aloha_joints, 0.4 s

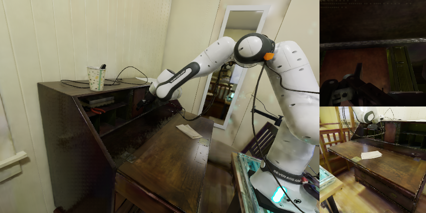R joints -17 34 6 -105 1 173 -6, 761 -154 99, 53 -6 -84, 13 99 1, 87. Camera 353 600 427, 32 -89 -32, -91 -38 16
[-0.300, 0.599, 0.105, -1.839, 0.022, 3.020, -0.103, 0.99]

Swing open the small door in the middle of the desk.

[-0.372, 0.848, 0.150, -1.655, -0.002, 3.227, -0.146, 1.00]
